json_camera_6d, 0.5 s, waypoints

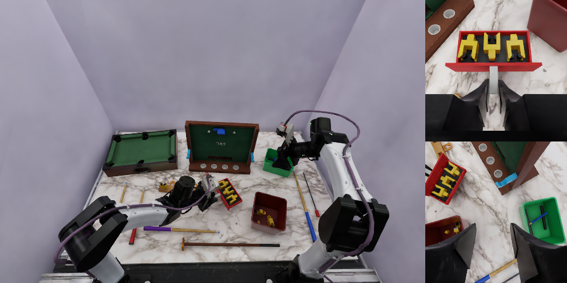R 259 71 782, -67 12 73, 53 -61 58, 57. L 8 238 823, 80 -4 60, 48 65 -59, 12. Camera 840, 1 -68 -73
{"right": {"position": [0.259, 0.071, 0.782], "rotation": [-0.518, -0.782, -0.347, 0.533, -0.612, 0.584], "gripper": 0.057}, "left": {"position": [0.008, 0.238, 0.823], "rotation": [0.373, -0.756, -0.537, 0.476, 0.653, -0.589], "gripper": 0.012}}

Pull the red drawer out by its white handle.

{"right": {"position": [0.259, 0.071, 0.782], "rotation": [-0.522, -0.781, -0.342, 0.527, -0.611, 0.590], "gripper": 0.058}, "left": {"position": [0.015, 0.291, 0.810], "rotation": [0.433, -0.625, -0.650, 0.030, 0.731, -0.682], "gripper": 0.000}}
